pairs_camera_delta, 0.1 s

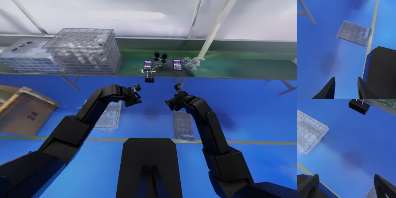R 142 -2 521, -41 -19 89, 83 -48 28, 74. L -56 5 528, 67 21 71, 24 84 -48, 30. Base. Camera 569, 1 -49 -87

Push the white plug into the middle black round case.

R: position x=+0 y=+0 z=+0 grip=+1 | L: grip=-1 | base forward=+10 left=-2 turn_left=+0.0
